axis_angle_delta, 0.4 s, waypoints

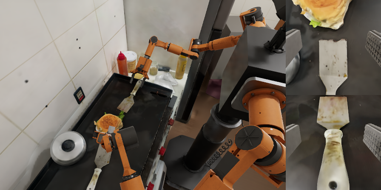R 570 -66 255, 11 78 -61, 99 -14 0, 71. L 535 354 317, 34 -38 -86, -94 -20 -28, 72. Camera 253 632 1072, 23 -60 -77, -94 -35 0

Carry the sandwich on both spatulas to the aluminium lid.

right position: 0.0 0.0 0.0; rotation: 0.59 0.65 -0.48 0.1; gripper: 7.3
left position: 1.7 7.0 -5.2; rotation: 0.82 0.54 0.21 21.6; gripper: 7.2
